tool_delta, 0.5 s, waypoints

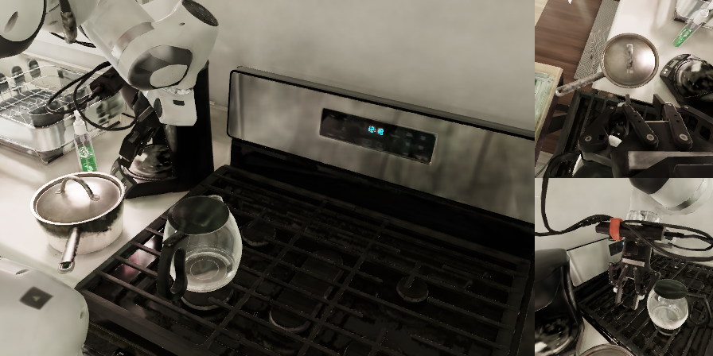R -267 556 914, -47 87 15, 28 -1 96, 46. Camera 778, 0 55 83, 100 0 0

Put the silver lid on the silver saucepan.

R471499469502497499501
